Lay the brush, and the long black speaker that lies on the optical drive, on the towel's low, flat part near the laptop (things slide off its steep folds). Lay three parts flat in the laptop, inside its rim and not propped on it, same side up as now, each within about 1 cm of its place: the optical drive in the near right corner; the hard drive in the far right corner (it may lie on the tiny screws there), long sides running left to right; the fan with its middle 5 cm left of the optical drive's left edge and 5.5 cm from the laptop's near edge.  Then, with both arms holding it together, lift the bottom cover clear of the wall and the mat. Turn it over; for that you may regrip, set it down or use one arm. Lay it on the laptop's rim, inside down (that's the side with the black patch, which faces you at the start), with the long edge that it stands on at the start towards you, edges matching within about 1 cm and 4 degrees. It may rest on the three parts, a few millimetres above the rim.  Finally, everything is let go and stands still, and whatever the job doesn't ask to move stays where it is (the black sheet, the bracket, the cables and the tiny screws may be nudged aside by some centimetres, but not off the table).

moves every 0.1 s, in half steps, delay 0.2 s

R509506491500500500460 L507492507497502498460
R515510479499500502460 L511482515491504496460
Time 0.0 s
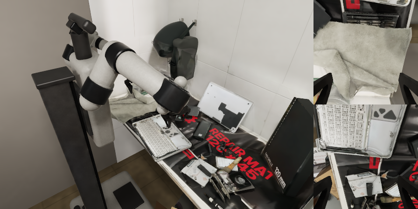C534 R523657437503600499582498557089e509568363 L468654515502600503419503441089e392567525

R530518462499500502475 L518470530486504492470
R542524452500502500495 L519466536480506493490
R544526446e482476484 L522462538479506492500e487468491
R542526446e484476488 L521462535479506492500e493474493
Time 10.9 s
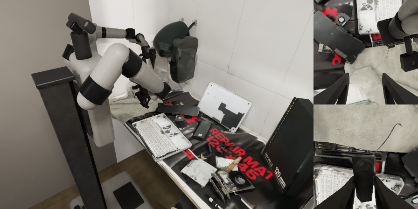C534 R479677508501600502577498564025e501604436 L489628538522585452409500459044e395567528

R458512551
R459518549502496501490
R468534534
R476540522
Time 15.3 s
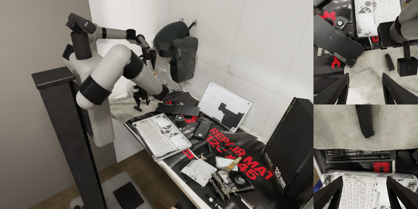C534 R478677504496600500587503549059e502607435 L490629534522585452408502462044e395567528

R547502438497520500500 L527522438507512493500
R549500439497520500500 L528522441507512493500
R547502438499520502500 L527522438506512492500
R543506437498518503500 L529520440507512490500
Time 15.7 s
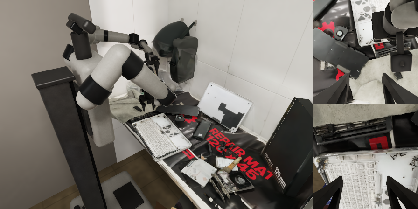C534 R488677493495600500593504537059e508607424 L495633522521586454404508472044e397569528

R541506436496518502500 L527522438509512491500
R543504437496520502500 L527520438507512493500
R543502437498520503500 L529520437506514492500
R544504436498520503500 L530520438507514490500
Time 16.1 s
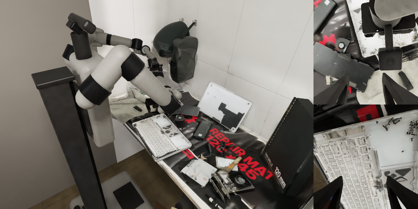C534 R496677482494600500597506524059e512608412 L500638509521587456403514481044e401573529

R541506436496518502500e518470441 L527522438506512492500
R541506436496518502500e520452445 L529520437506512492500
R548498441500520500500 L530520438507512490500
R552496442501520498500 L530518435507514490500
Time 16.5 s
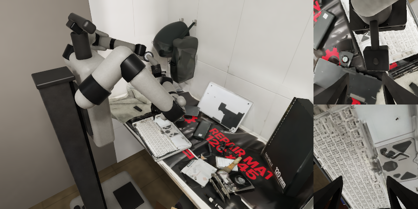C534 R503678469490599500599510511059e515606399 L505642497521588458402520492044e407577529

R544498443500520500500e511446451 L530518435506514492500
R542500442500520503500e509436457 L530518438506512492500
R551496440499520502500 L531520436507512490500
R550496442502520501500 L530520438507512490500
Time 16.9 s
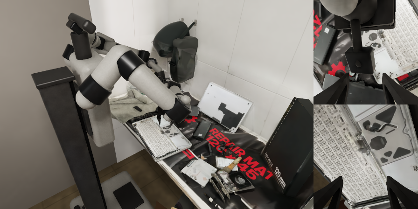C534 R512678458489599501599511498059e517598389 L511647483522589460403525503044e414583528

R543498445503520502500 L530520438506512492500
R543498445500520503500e495456459 L531520441506512492500
R544500443500520503500e493456465 L530520438507512490500
R546496444502520501500 L530520438507512490500
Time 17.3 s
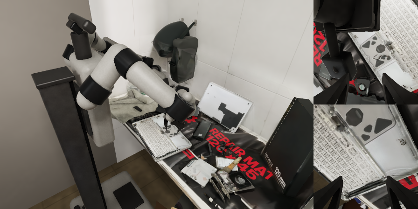C534 R521678446488599503598512485059e517589379 L516651471523590463406530514044e423588525

R543498440502520501500 L530518438506512492500
R542500439502520504500 L532518439506512492500
R545500441502520504500 L531520436507512490500
R547498442502520501500 L530520435507512490500
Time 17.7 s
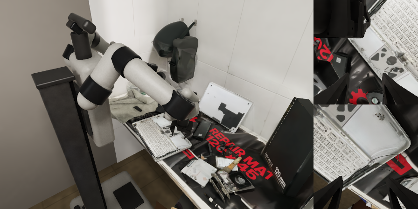C534 R529678434486599505595514473059e515582372 L521656458524591465409534525044e433593521

R544500443502520501500 L530518435506514492500
R542502442500520503500 L533516437506514492500
R542500442500520503500 L530518435505514489500
R541500443503520502500 L527518433505514489500
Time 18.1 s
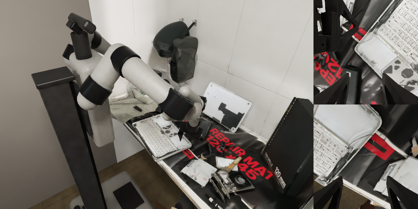C534 R538678423486599507590516460059e513578367 L527660446525591468414536535044e442597514

R542500442503520502500 L527518433506514492500
R543502440502518501500 L531516434506514492500
R541502443502518501500 L529516432504514491500
R539504447500518503500 L528520431504514491500
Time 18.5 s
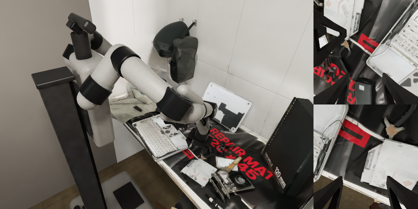C534 R546678411485598510584518448059e511575363 L532665433527591470420539545044e451600506

R539506447500518503500 L528522434506514492500
R534518453503516502500 L527526436504514491500
R529528460503514502500 L524528436504514491500
R512522477502508501500 L513518462502508494500
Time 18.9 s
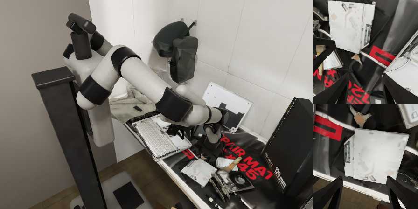C534 R555679400485598512576519438059e511575362 L538670421529591471427540555044e459603496

R503528500 L510522473501504496500
R500536510 L512532479501504496500
R499540504 L507542483501504498500
R499522502 L505518484
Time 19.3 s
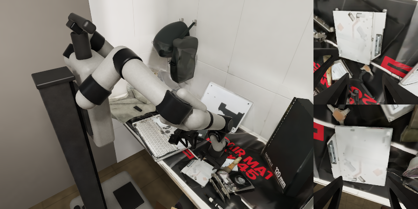C534 R557684395485598513573520435059e511578362 L541676413530591472431542559044e462605488

R504506505 L504512491
R505500506 L502518497
R505500504 L500522500
R505500504 L500520500
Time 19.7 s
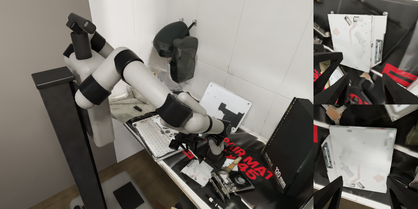C534 R557688395484598513573520435059e512581363 L541681411530591471432542561044e463607484

R505498504 L503512500
R503498502 L501510498
L503512500
L501512498
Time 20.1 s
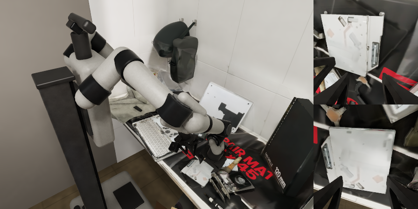C534 R557688395485598513573520435059e512581363 L541684411530591471432542560044e463609483

L501510498
L501506498
hold
hold
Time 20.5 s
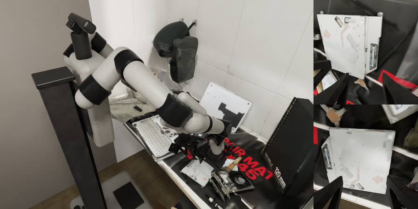C534 R557688396485598513573520435059e512581363 L541687411530591471432541560044e463609482

hold
hold
R491504506 L481492519
R483508510 L467484535
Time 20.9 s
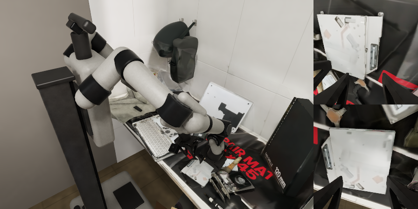C534 R557688396485598513573520435059e512581363 L541687411530591471432542561044e463609483

R484508508 L475490541
R476516505 L493504537504496501500
R472522504 L498502513
R468522506
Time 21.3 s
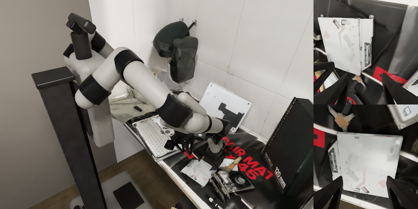C534 R556688399486598515573521435059e512581363 L537684415531590470434543561044e460609488

R482514501 L502496501
R490514500 L503496502
R494520495 L502496501
R494522495
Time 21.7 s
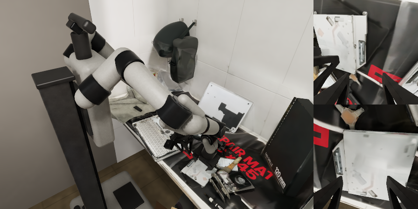C534 R552691400485598515573521435059e512582363 L536685416531591471433542561044e460609489

R496516495
R499512494
R499514494
R496516495
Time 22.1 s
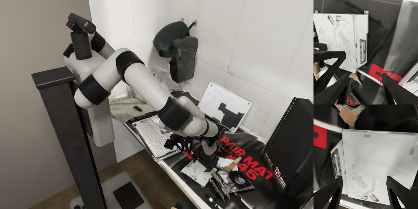C534 R551693400485598515573522435059e512584363 L537684416531590471433543561044e460608489

R496516495
R498514496
R498508496
R498506496
